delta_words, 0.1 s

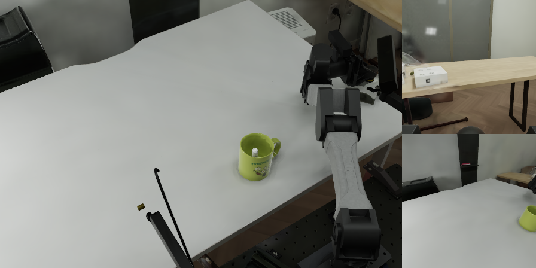R 492 906 1103, 97 -7 25, 25 -1 -97, 34. Camera 994, 0 73 68, 100 0 0

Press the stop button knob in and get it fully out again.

R right 1 down 28 near 11 tipnear 5 cw 4 close 34
